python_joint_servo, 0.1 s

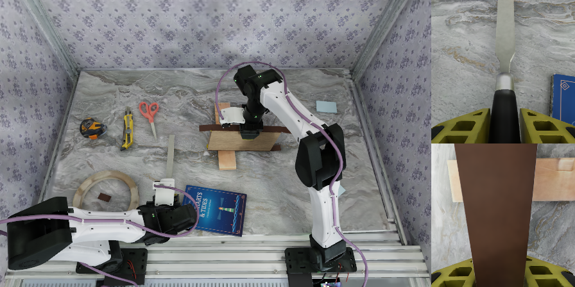R joints 25 123 113 -76 -7 -66, 377 -97 126, 0 14 -99, 100 5 0, 22. L joints -72 74 22 -19 -47 -62, 185 152 49, 76 4 -65, 2 -100 -4, 21. Camera -144 3 971, 49 0 -87, 0 -100 0
right.servo_j([0.443, 2.144, 1.970, -1.332, -0.125, -1.160])
right.gripper.move(0.022)
left.servo_j([-1.249, 1.287, 0.384, -0.334, -0.815, -1.079])
left.gripper.move(0.021)

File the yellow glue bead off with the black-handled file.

right.servo_j([0.444, 2.156, 1.979, -1.345, -0.121, -1.167])
right.gripper.move(0.000)
left.servo_j([-1.152, 1.414, 0.473, -0.094, -0.765, -0.873])
left.gripper.move(0.000)
